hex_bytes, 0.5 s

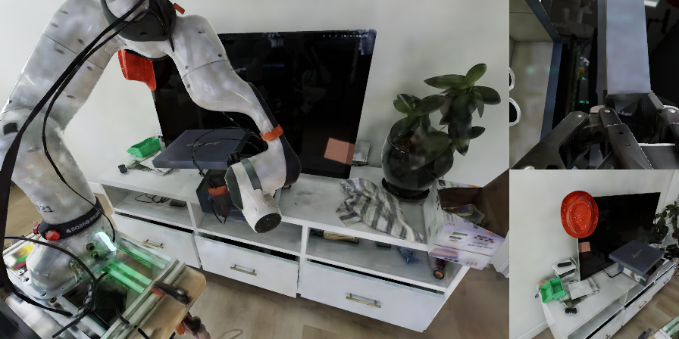R -103 448 731, -33 5 94, -9 -100 2, 32. Camera 906, -3 56 83, 100 5 0

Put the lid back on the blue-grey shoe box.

3C36C65788D47D080EFFF
